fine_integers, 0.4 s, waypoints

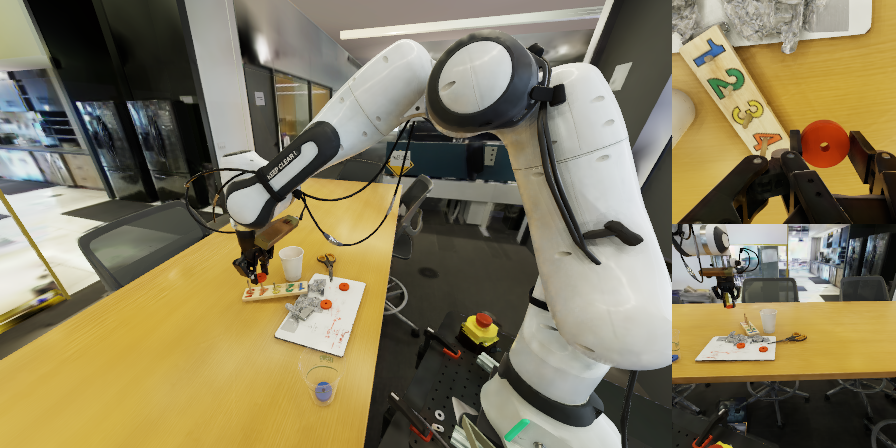R 630 184 141, 1 -2 -100, -30 95 -3, 37. Camera 106 448 565, 60 -68 -43, -75 -66 0
63046,18354,14126,-4771,31005,-400,3656

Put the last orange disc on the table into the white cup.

69457,2876,14781,-2675,31310,-38,0
